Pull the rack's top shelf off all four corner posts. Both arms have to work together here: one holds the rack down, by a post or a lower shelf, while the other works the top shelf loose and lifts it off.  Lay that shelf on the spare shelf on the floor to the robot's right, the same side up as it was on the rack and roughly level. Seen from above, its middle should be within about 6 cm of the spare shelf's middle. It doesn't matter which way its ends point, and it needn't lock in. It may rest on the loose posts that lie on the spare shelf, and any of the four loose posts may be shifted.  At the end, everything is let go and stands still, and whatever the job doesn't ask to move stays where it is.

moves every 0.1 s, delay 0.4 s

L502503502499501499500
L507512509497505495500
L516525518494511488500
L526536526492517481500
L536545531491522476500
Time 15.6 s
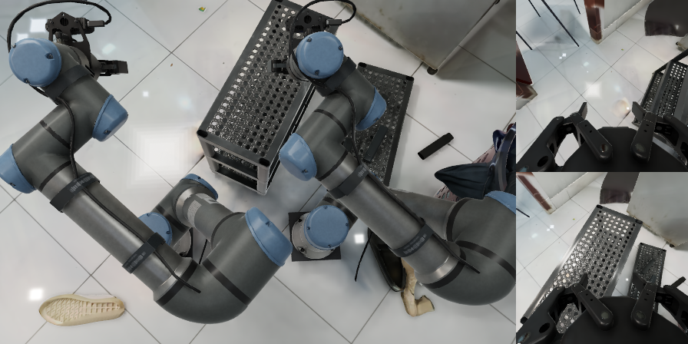C574 R534706376498588547600500503088 L415701371495587549600502508088

L545550533490524471500
L554553534489525467500
L561552533488524464500
L566551531488522461500
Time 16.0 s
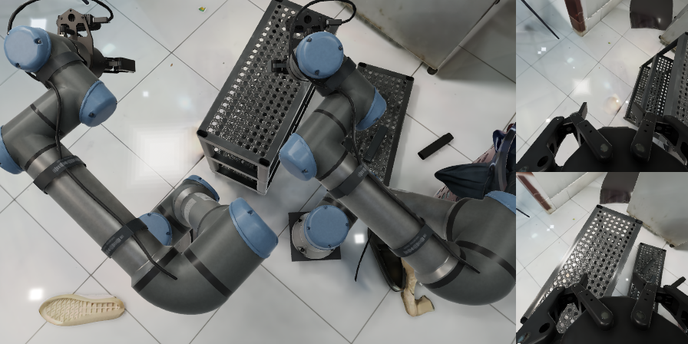C574 R534706376498588547600500503088 L422711377516590541599485493088

L567549529488518460500
L567547528487513461500
L565547527486509463500
L561547526485505466500
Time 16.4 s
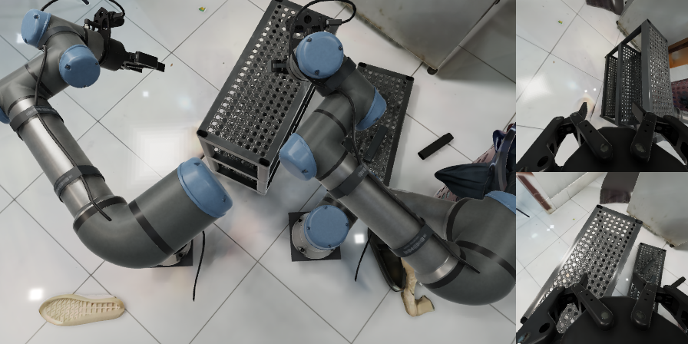C574 R534706376498588547600500503088 L439728388556580519582449472088

L556548524485502470500
L550548520485499476500
L544546516486498481500
L536541512488497486500
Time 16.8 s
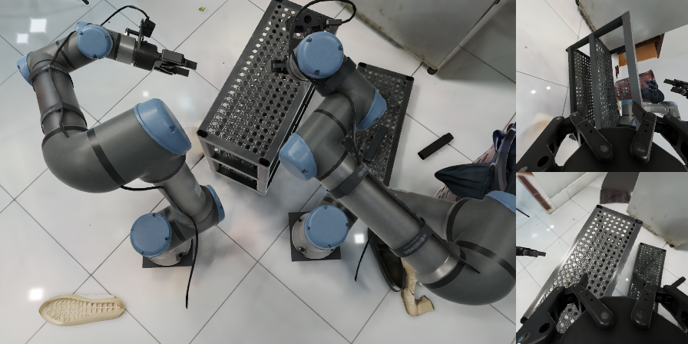C574 R534706376498588547600500503088 L467748399592538492535410474088

L527532509491498490500
L516521505494498494500
L507510503497499498500
L502503501
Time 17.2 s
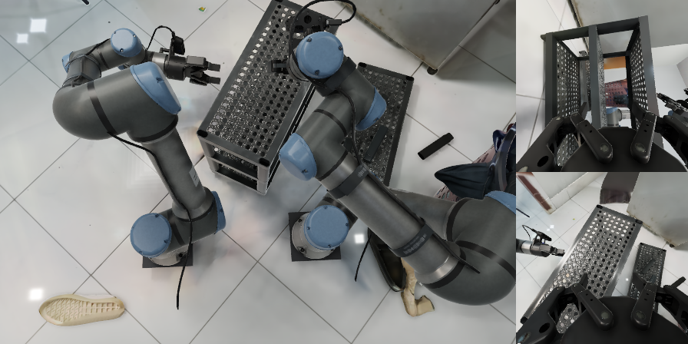C574 R534706376498588547600500503088 L485765405599508489507400493088

hold
hold
hold
R501502500499500500500
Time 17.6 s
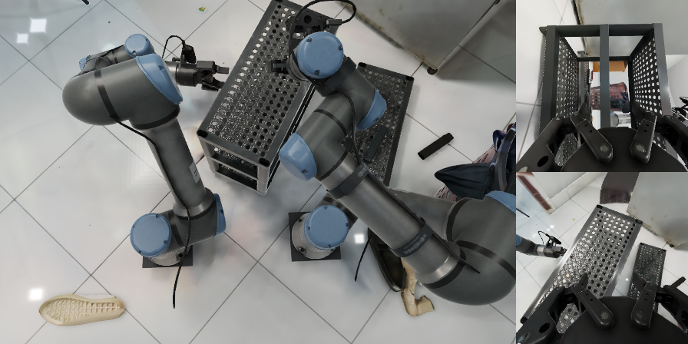C574 R534706376498588547600500503088 L491772407600500491500400500088

R502507500496500500500
R505514499491500500500
R507521499486500501500
R510525499482500503500
R512528500480500506500
R513528502479500510500
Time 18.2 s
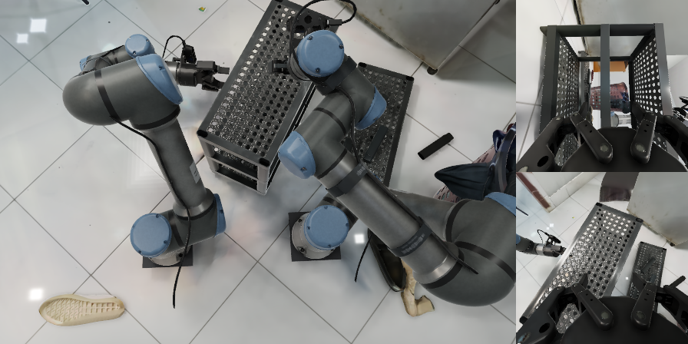C574 R534708376498590544600501503088 L491772407600500491500400500088

R514527504479501514500
R515524508479502518500
R518520513482504522500
R521514518485505525500
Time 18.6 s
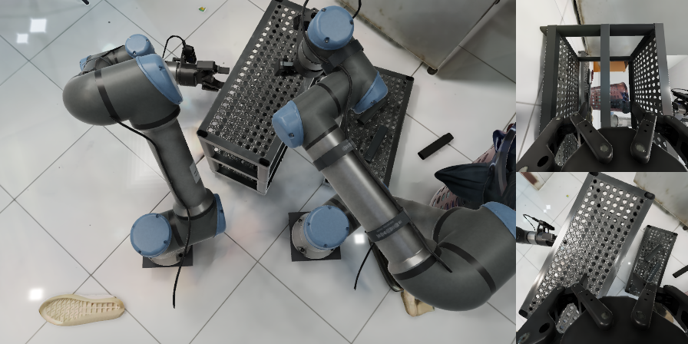C574 R538717375493597523600507502088 L491772407600500491500400500088

R525509523490507527500
R530503527494509528500
R535500530498510527500
R538497530501511525500
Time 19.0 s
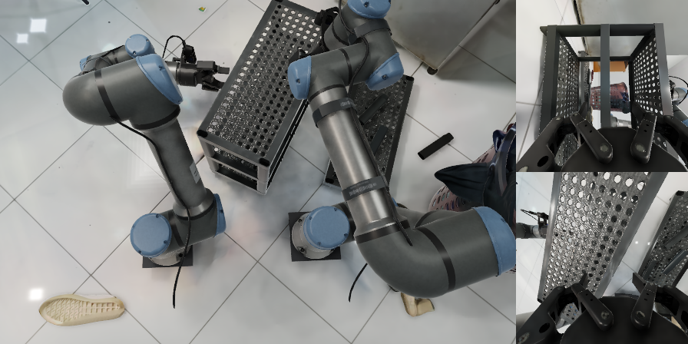C574 R544726379469595499595531495088 L491772407600500491500400500088

R538496527503510522500
R536495523504510518500
R530496517504508514500
R520497511503505508500
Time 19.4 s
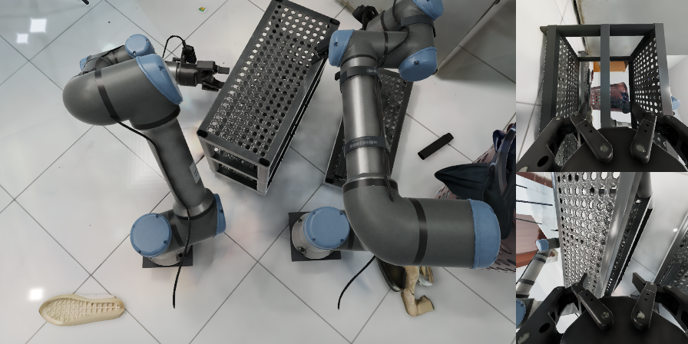C574 R555727388438579499577561482088 L491772407600500491500400500088

R509499505501502504500
R502499502
hold
hold
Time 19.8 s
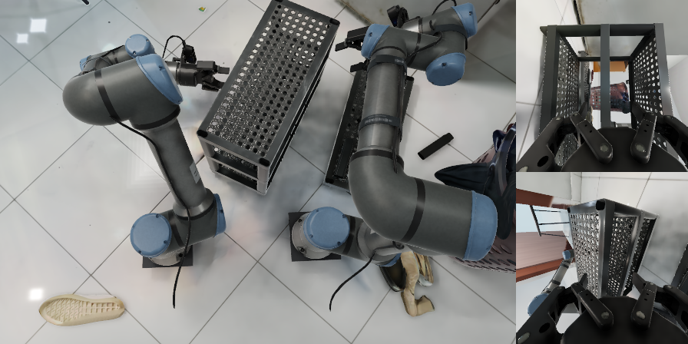C574 R568726396423563510560577478088 L491772407600500491500400500088

hold
R499501501501500501500
R495503504502500505500
R489506508503500511500
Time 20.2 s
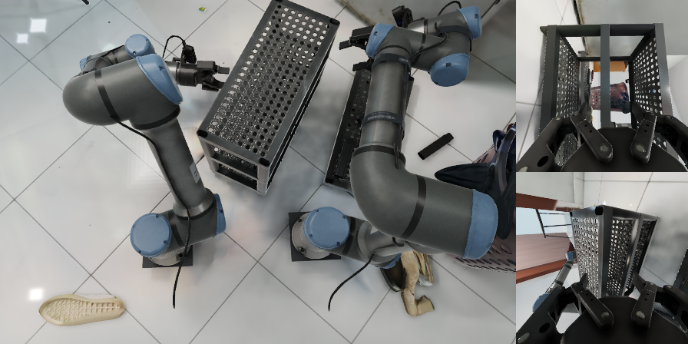C574 R569725396422561511558578477088 L491772407600500491500400500088

R486509513504500517500
R485510516506502521500
R487510519509504524500
R491508520510506526500
R498508521511508527500
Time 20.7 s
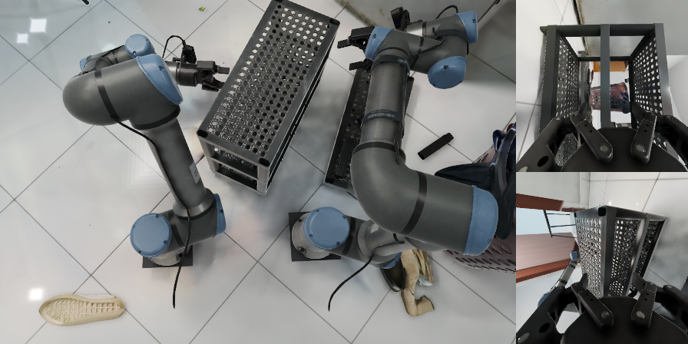C574 R567726398417554513551584480088 L491772407600500491500400500088

R505507521511511527500
R512507521511513525500
R517507519510515522500
R520508515508514519500
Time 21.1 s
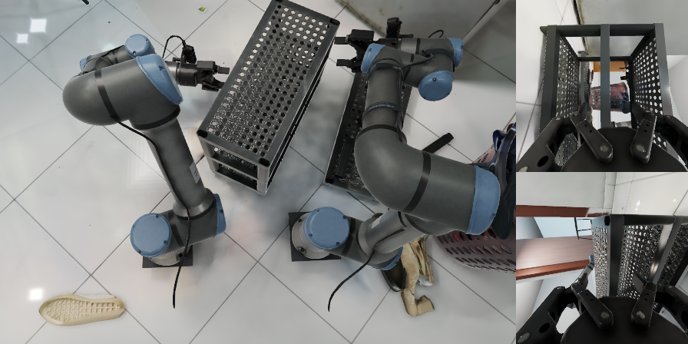C574 R562729404406528521526596487088 L491772407600500491500400500088

R520508512507514515500
R518507508505511511500
R512504505503507506500
R505502502501503503500
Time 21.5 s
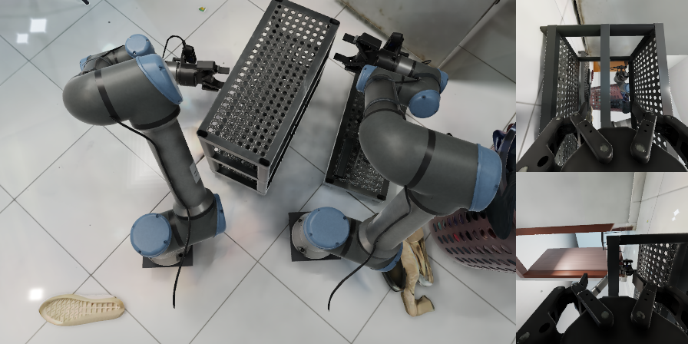C574 R567732413409490539490600502088 L491772407600500491500400500088

hold
hold
hold
hold
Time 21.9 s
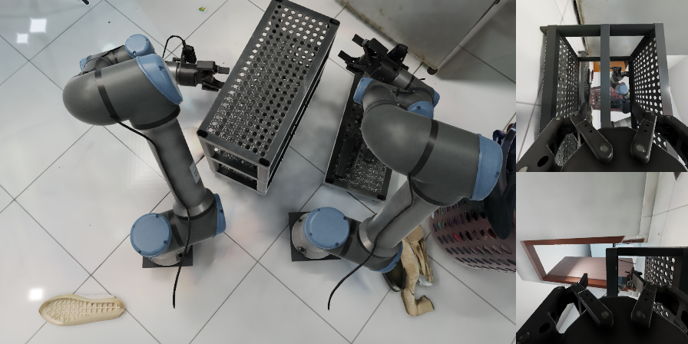C574 R573734416416476549479597510088 L491772407600500491500400500088

R494499502500500501474 L505500500500500500474
R490497505501500501474 L509500500500500500474
R486496508501500502474 L513500500500501500474
R487495509501500501490 L512500500500501500490
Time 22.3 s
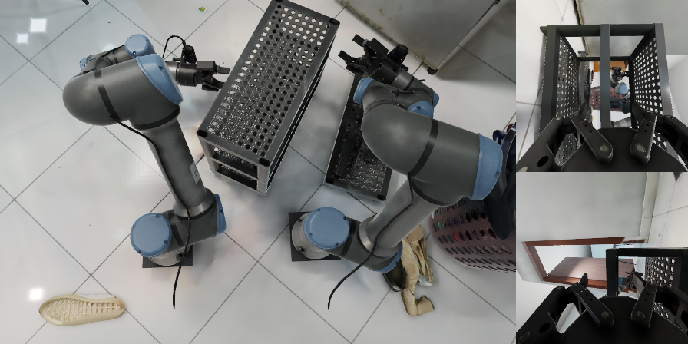C574 R573734416417476550478597510088 L491772407600500491500400500088

R486495509 L513500500
R487495508501500501500 L512501500
R491497505 L508501500
R492497506 L508500500
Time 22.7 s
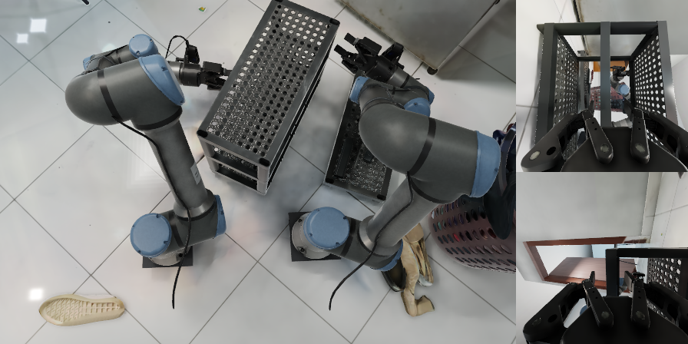C574 R570734417417475550477597511061 L493772407600500491500400500061

R490498507500500501500 L510500500
R487496509 L513500500
R488496508501500502500 L512501500
R489496507 L511501500
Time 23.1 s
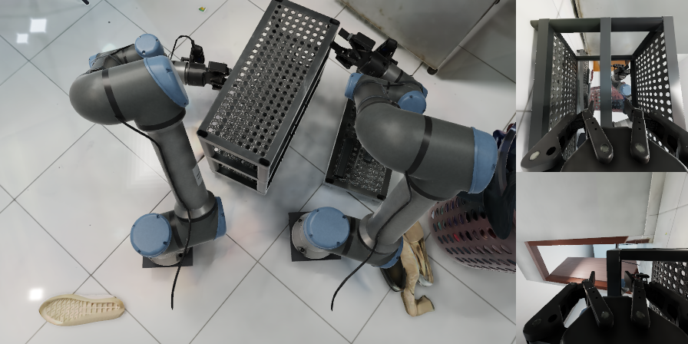C574 R565732420417473549475596512061 L498772407599500490500400500062

R489497507 L510500500
R490498506500500501500 L508500500
R494497504 L505500500
R495498504 L505500500
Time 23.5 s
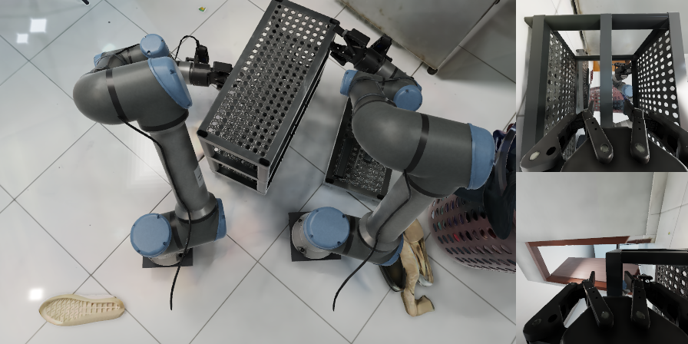C574 R561731423418471549474596512061 L502772407599500490500400500062

R495499504501500501500 L506500500
R493498505 L507500500
R494498504 L506500500
R494499504 L505500500
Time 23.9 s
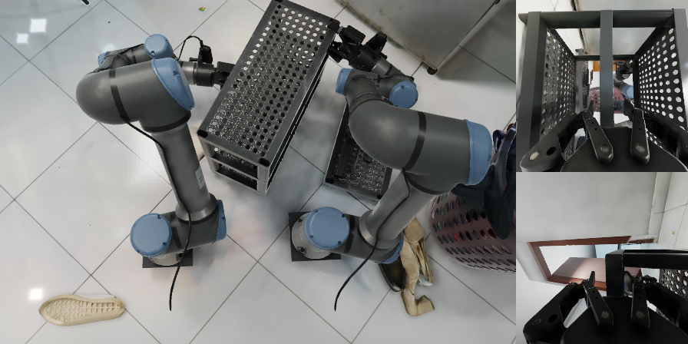C574 R558730425418470549473595513061 L505772407599500490500400500062

R495498503 L504500500
R496498503 L504500500
R497498502 L503500500
R499498502500500501460 L502500500500500500460
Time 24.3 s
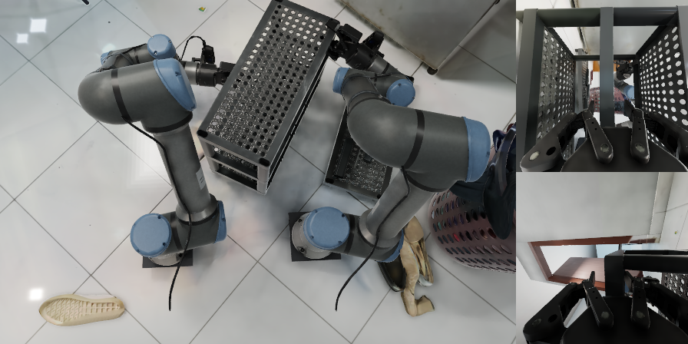C574 R556730426418469549472595513061 L507772407599500490500400500062

R500499501500500501460 L500500500500500500460
R500499500500500501460 L500500500500500500460
R500501500500500500460 L500500500500500500460
R500501500500500500471 L500500500500500500470
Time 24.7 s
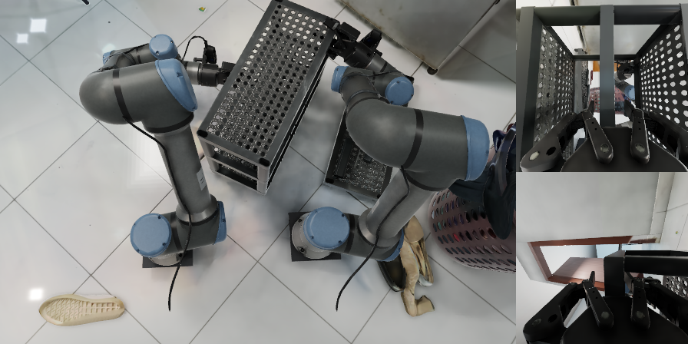C574 R554729427418469549472595513061 L508772407599500490500400500062

R499502500500500500471 L499501500500500500474
R499501500500500500471 L499502500500500500474
L499501500500500500474
hold
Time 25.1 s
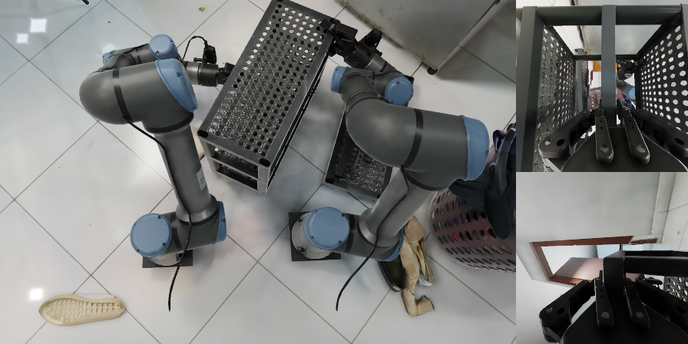C574 R555729427419468549471595514029 L508772407599500490500400500027

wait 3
R500500500
R500498500501500501490
R500497500
R501496500501500502490
R501497500
R501496500
R501495501501501502490
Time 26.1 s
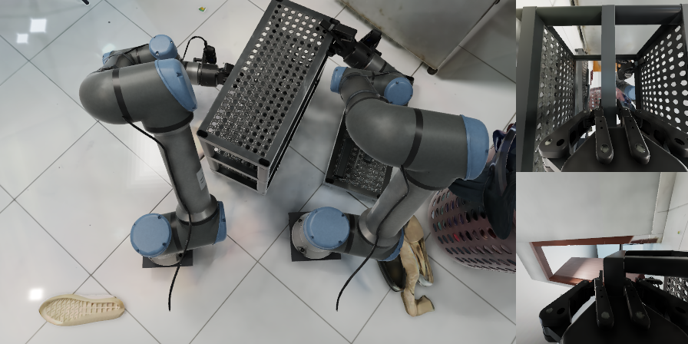C574 R554729427419468548471595514029 L508772407599500490500400500027

R501494501
R501494501
R501494501
R501493501
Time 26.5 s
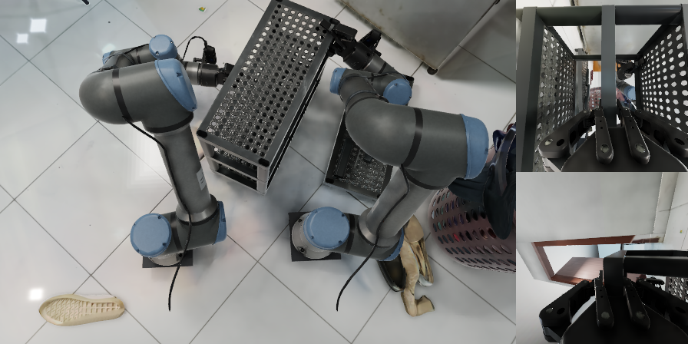C574 R554728427419466548469594514029 L508772406599500490500400500027

R501493501
R501492501
R501491501
R501491501
R501490501
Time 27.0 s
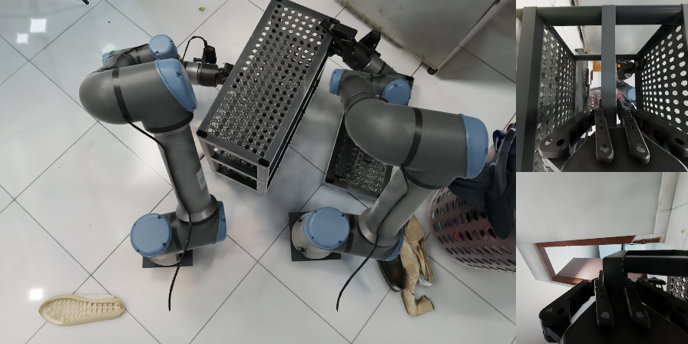C574 R554728427420466549468594514030 L508772407599500490500400500027

R501490501
R502490501
R502491501
R502492501
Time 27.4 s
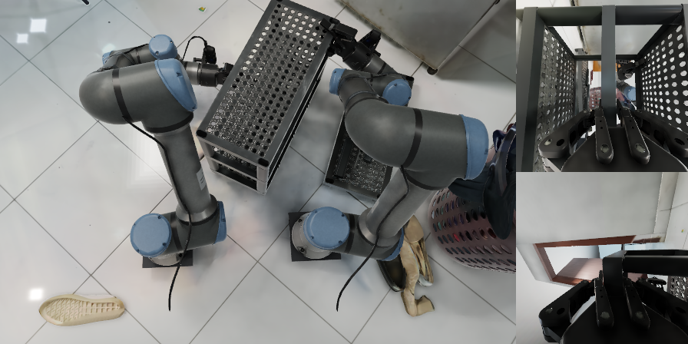C574 R554728427420466549468594513030 L508772407599500490500400500027

R502492501
R502492501
R502492501
R502493501
R502494502
R502494502
R502493502
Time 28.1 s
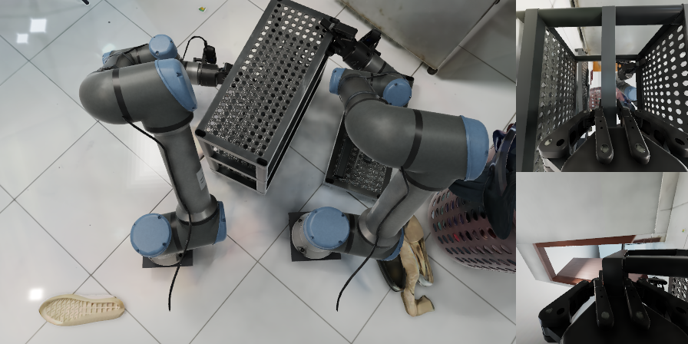C574 R554727427420466548468594513031 L508772407599500490500400500027

R502493501
R502493501
R502492501
R502492501
R502492502
R502492502
R502491502
R502491501
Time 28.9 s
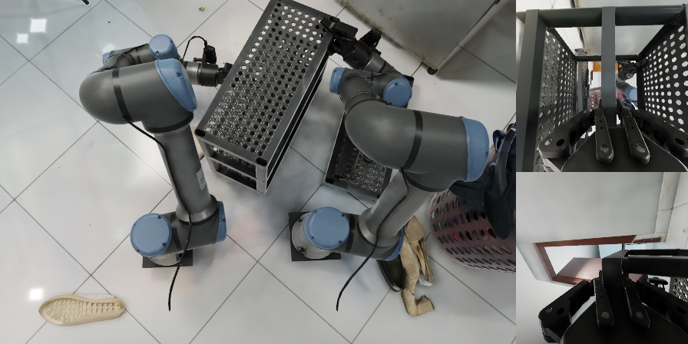C574 R554726427419466548468594514031 L508772407599500490500400500027

R503491501
R503492502
R503493502
R503495502
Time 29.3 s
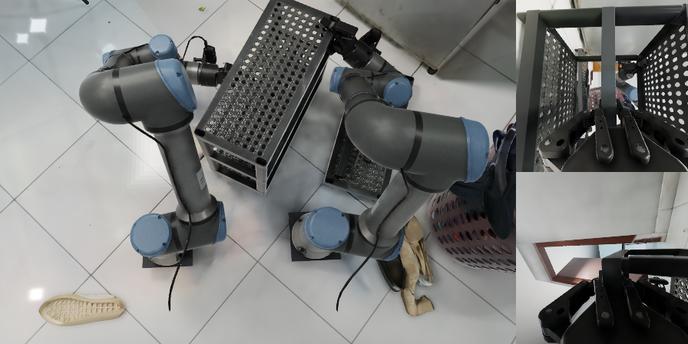C574 R554725427419466548468594513031 L508772407599500490500400500027

R503497502
R503499502
R503500502
R503501502501501500490
R503502501
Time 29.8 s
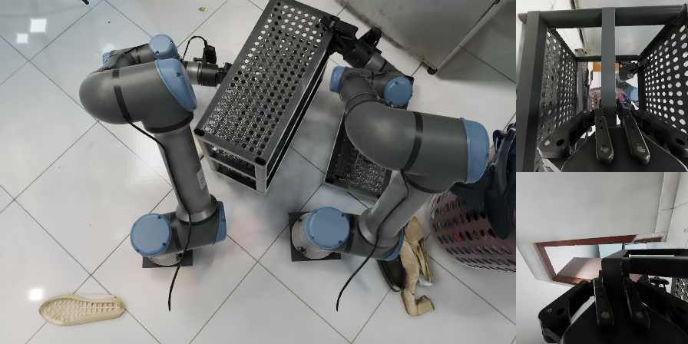C574 R554725427419466548468594514032 L508772407599500490500400500027

R502503501500500499490
R502503501
R501503501
R501503501
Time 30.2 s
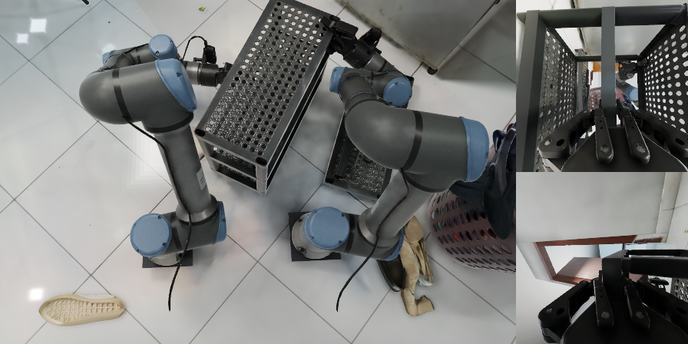C574 R554725427419465548468594515031 L508772407599500490500400500027

R501503500
R501504500
R501503500499501499532
R502502499499501499532
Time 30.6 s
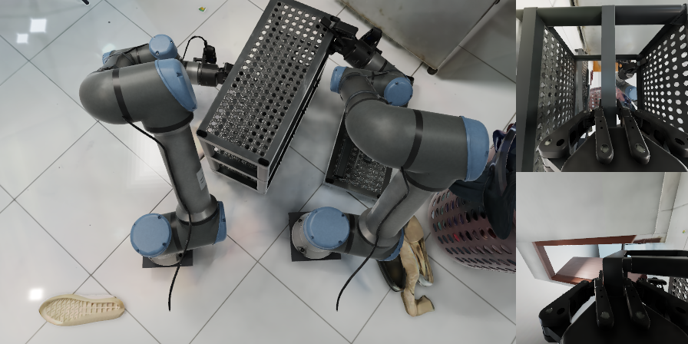C574 R554726427419466548469594515030 L508772407599500490500400500027

R503501499499500498532
R503500498499500499524
R503500499499500499511
hold
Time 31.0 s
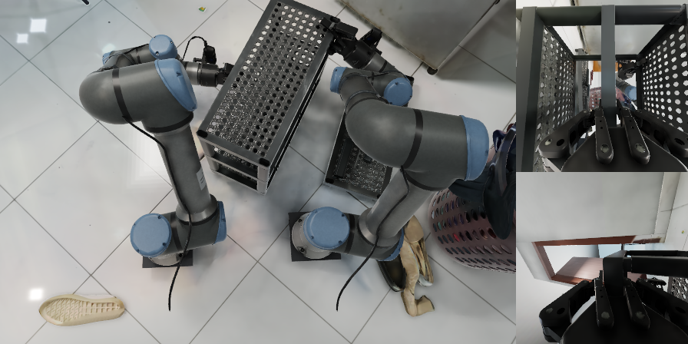C574 R554727427419466548470594515033 L508772407599500490500400500027

R501502499
hold
hold
hold
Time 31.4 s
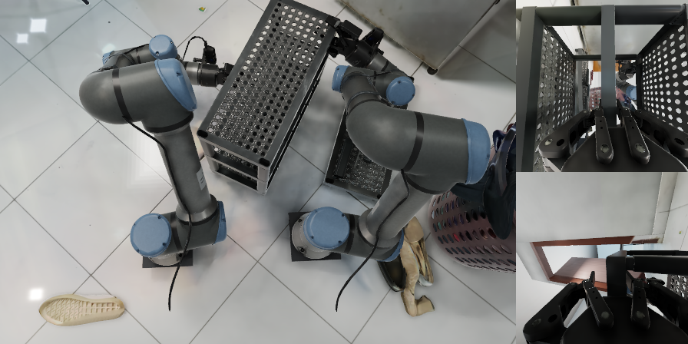C574 R555726427419468549471595514061 L508773407599500490500400500027

hold
R497499493
R488497475499503501500
R478496453498507502500
R474501438498509502500
R479507439498509501500
R487509455498506500500
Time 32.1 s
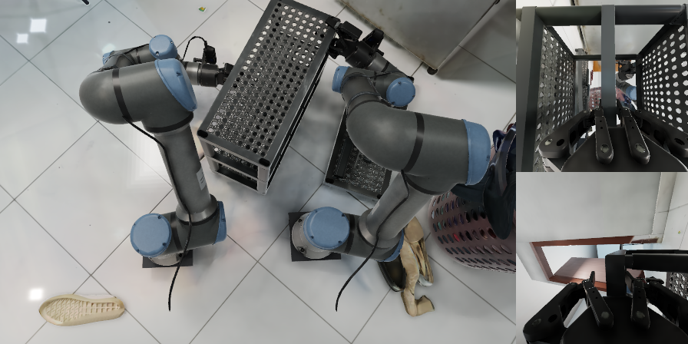C574 R555727425419468549471595514061 L508772407599500490500400500027

R494504479499503500500
R498501495
hold
hold
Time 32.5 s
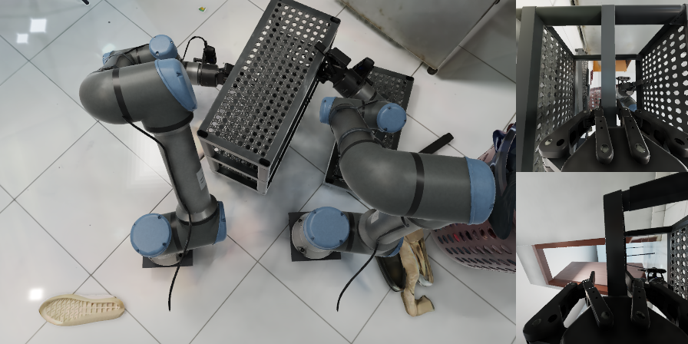C574 R546728405425468558471595514061 L508772407599500490500400500027

hold
hold
R495497495
R483490482500502502500
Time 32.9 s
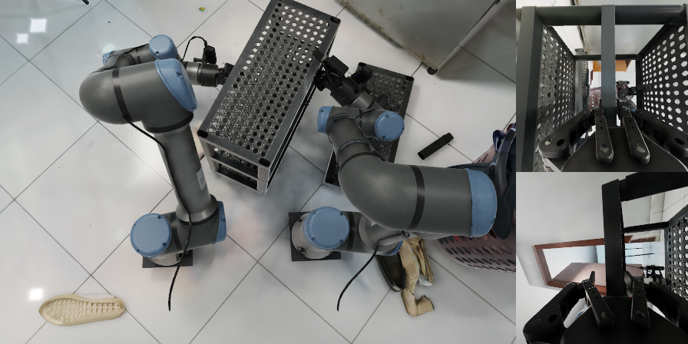C574 R545728401426468559471595514061 L508772407599500490500400500027

R472485464500505503500
R469489450499508504500
R476500447498508502500
R500500500500500500500
R500500500500500500500
R513498527
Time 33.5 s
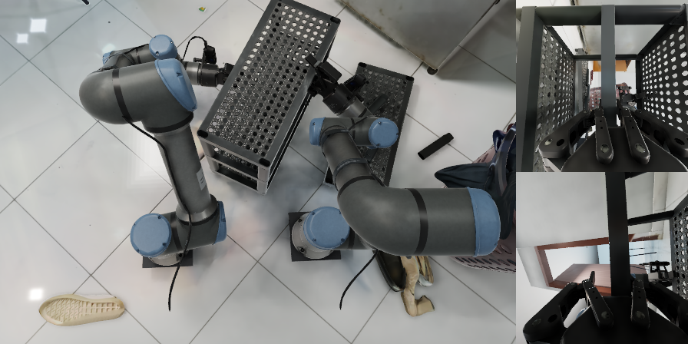C574 R539725393429467563469594514061 L508772406599500490500400500027

R499501497
R501501501
hold
hold
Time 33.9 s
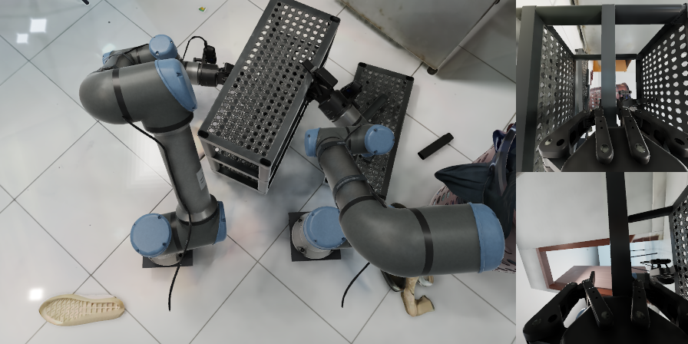C574 R537725391431467564468594514061 L508772407599500490500400500027

hold
hold
R501503495500501500500
R502507491499502499500
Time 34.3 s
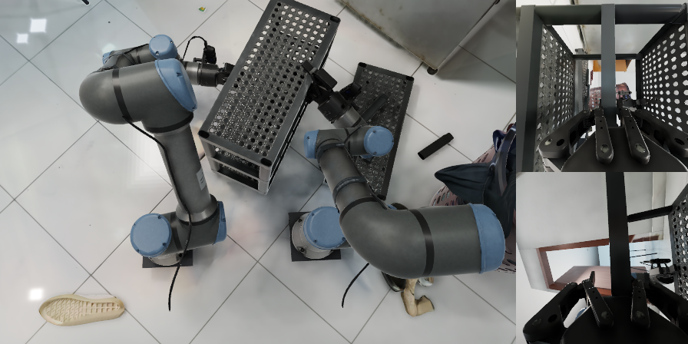C574 R537726391431467564468594515061 L508772407599500490500400500027

R502508489
R500505490
R497502490500501500500
R496500491
R496501491
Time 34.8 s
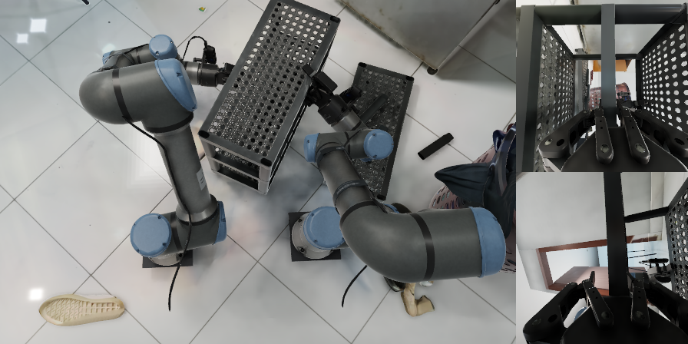C574 R538727389432467566469594515061 L508772407599500490500400500027

R497501492500501500500
R497500493
R497500494
R497500495
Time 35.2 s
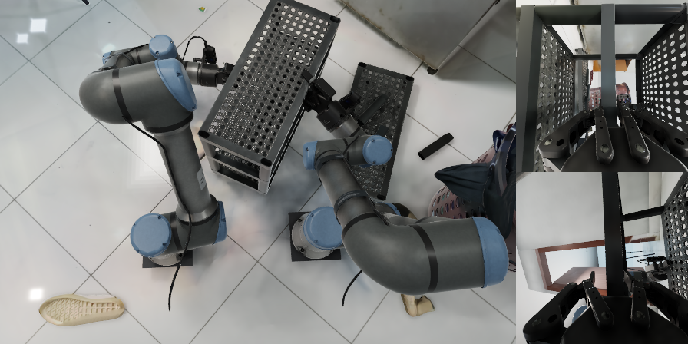C574 R537728385433468567469594515061 L508772407599500490500400500027

R497500495499501500500
R497500496
R498500495
R498500496
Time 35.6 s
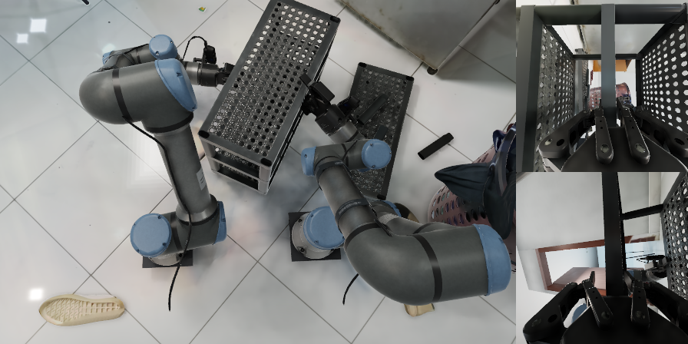C574 R536728383433468567470594515061 L508772407599500490500400500027

R498500496
R498500497
R498500497
R498500498
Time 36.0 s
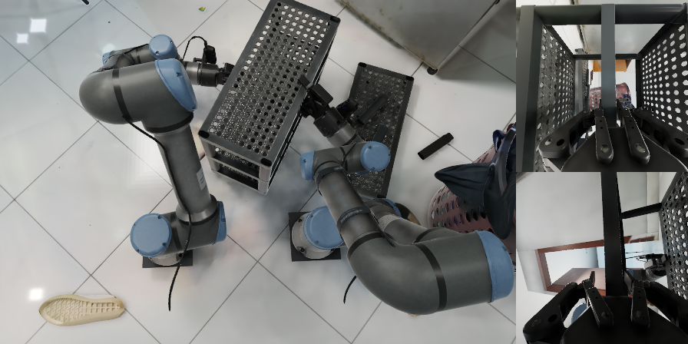C574 R535729381434468568470594514061 L508772407599500490500400500027

R498500498
R499500498
R499499497500501500500
R498500497
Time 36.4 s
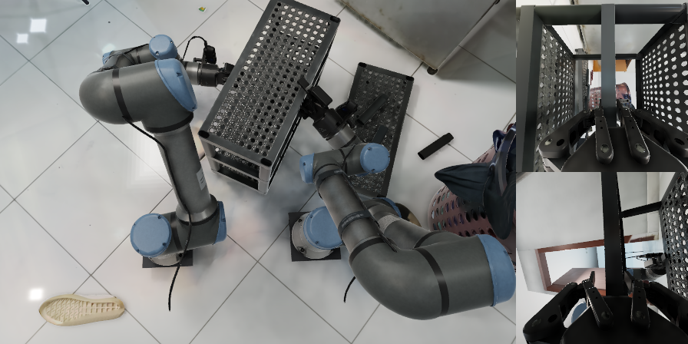C574 R535729380434468568470594514061 L508772407599500490500400500027

R498500497
R498500498
R499500498
R498500498
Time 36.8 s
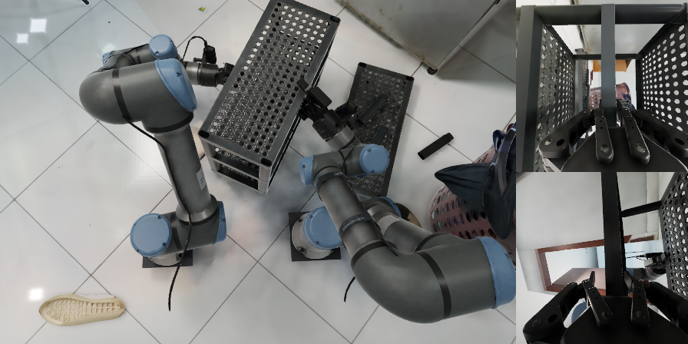C574 R534729379434468569470594514061 L508772407599500490500400500027

R499500498
hold
hold
hold
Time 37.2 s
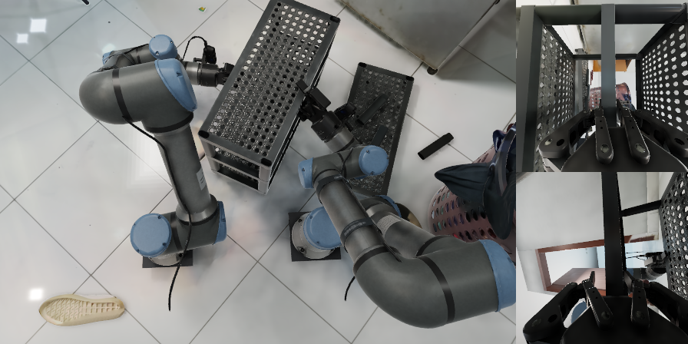C574 R534729378435468569470594514061 L508772407599500490500400500027

hold
R499500501
R498499501
R498499502501500501500
R498498502
R498499502
R499499501500500500460
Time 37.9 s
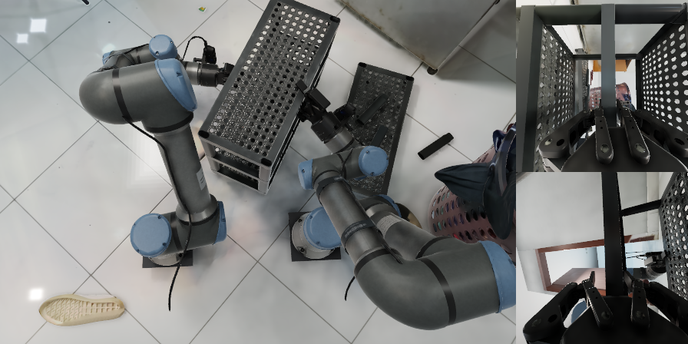C574 R533729378435468569470594514061 L508772407599500490500400500027

R499499501500500500460
R500499501500500500460
R500499500500500500460
R500500500500500500471
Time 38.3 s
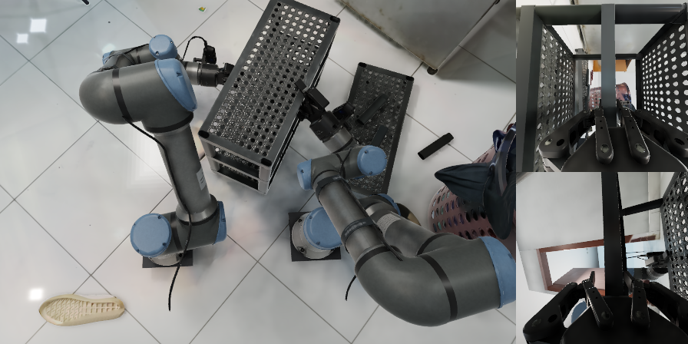C574 R532728378435467569469594515061 L508772407599500490500400500027

R500500500500501500471
R500500501500501500471
hold
hold
